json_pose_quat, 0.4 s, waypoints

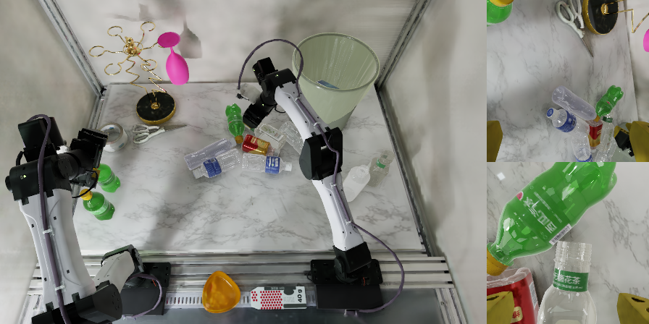R 515 -54 104, 24 30 -92, 84 -55 4, 65. L 236 346 302, 65 -3 -76, 72 -31 62, 78. Camera -164 -10 951, 50 0 -87, -1 -100 -1
{"right": {"position": [0.515, -0.054, 0.104], "rotation": [0.076, -0.860, -0.471, -0.180], "gripper": 0.065}, "left": {"position": [0.236, 0.346, 0.302], "rotation": [0.214, 0.763, 0.545, 0.273], "gripper": 0.078}}

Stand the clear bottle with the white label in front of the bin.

{"right": {"position": [0.512, -0.054, 0.099], "rotation": [0.078, -0.863, -0.469, -0.171], "gripper": 0.066}, "left": {"rotation": [0.214, 0.763, 0.546, 0.273]}}
